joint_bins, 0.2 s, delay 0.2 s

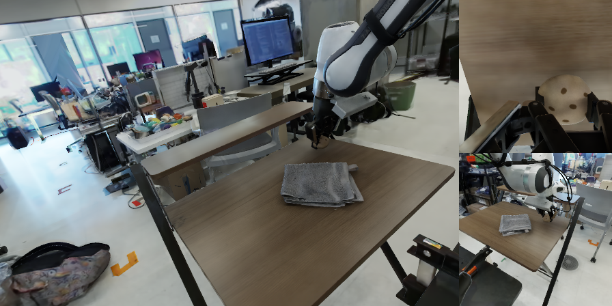R joints -27 62 18 -82 -28 154 5, 745 -141 38, 23 -1 -97, 3 100 0, 44. Camera 260 435 381, 82 -41 -40, -52 -83 -20

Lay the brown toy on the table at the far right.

128 127 128 127 128 128 128 11
